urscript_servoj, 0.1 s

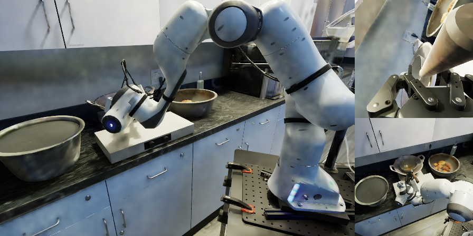R joints 10 38 -7 -102 -91 104 25, 686 -199 196, 24 -97 -10, -41 -1 -91, 64. Camera 226 611 505, 27 -87 -40, -96 -29 -1
servoj([0.1695, 0.6613, -0.1205, -1.7796, -1.5910, 1.8093, 0.4387])
rq_move(70)

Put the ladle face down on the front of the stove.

servoj([0.1091, 0.6220, -0.0780, -1.7406, -1.4453, 1.8918, 0.5444])
rq_move(71)
